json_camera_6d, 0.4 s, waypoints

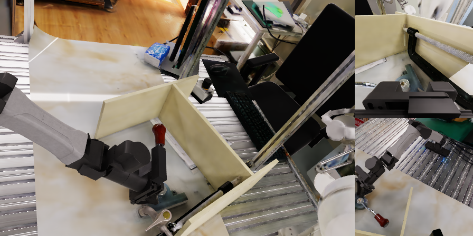R -65 225 829, 68 47 56, 6 73 -68, 19. Camera 765, 34 -65 -68
{"arm": {"position": [-0.065, 0.225, 0.829], "rotation": [0.730, -0.500, -0.466, 0.062, 0.727, -0.684], "gripper": 0.019}}

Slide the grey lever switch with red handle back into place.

{"arm": {"position": [-0.048, 0.210, 0.843], "rotation": [0.720, -0.539, -0.438, 0.181, 0.755, -0.630], "gripper": 0.020}}
